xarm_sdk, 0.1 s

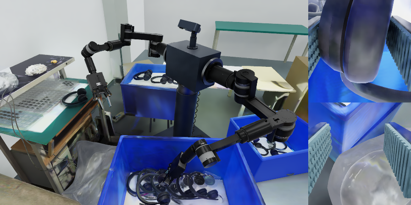R 580 -91 129, 2 68 -73, 100 5 7, 42. L 474 365 -128, 26 -33 -91, 80 60 1, 47. Camera 852 823 775, -47 -68 -56, -83 56 0
right.set_servo_cartesian([580.3, -91.2, 129.4, 174.3, -42.6, 96.6])
right.set_gripper_position(423)
left.set_servo_cartesian([474.2, 365.5, -128.3, 179.1, 25.0, 126.4])
left.set_gripper_position(470)

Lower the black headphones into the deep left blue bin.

right.set_servo_cartesian([580.5, -91.4, 129.3, 174.3, -42.6, 96.5])
right.set_gripper_position(446)
left.set_servo_cartesian([473.6, 367.0, -189.4, 179.2, 24.9, 126.2])
left.set_gripper_position(278)
